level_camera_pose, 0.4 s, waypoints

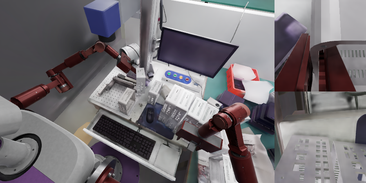R 260 662 147, -2 100 0, -87 -2 50, 92. L -5 634 625, 72 68 -15, 5 -26 -96, 3. Camera 789, 0 81 58, 100 0 0
R565666287498600500413498550092 L499658406572568485505474404003

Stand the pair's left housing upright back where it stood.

L514663403566570473465498406000
